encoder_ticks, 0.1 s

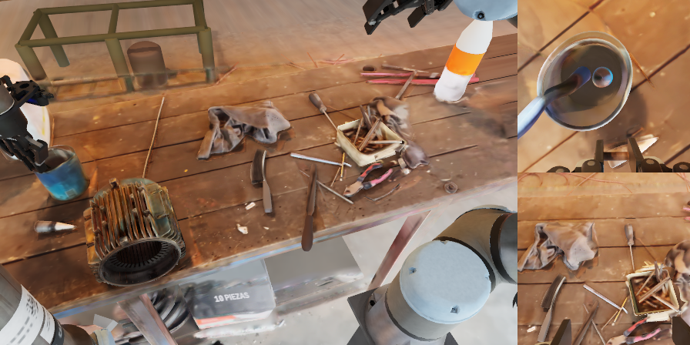R joints -72 -53 -111 -77 81 15, 376 -413 447, 52 0 -86, 0 -100 0, 88. L joints -78 -100 -107 -63 90 48, 539 329 151, 0 0 -100, -59 -80 0, 25. Camera -127 -3 715, 64 -21 -74, -30 -95 0
1229,1448,788,1176,2969,2221,88,1163,915,829,1329,3072,2598,25

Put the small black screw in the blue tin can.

1229,1448,788,1176,2969,2221,88,1125,827,950,1296,3072,2807,0
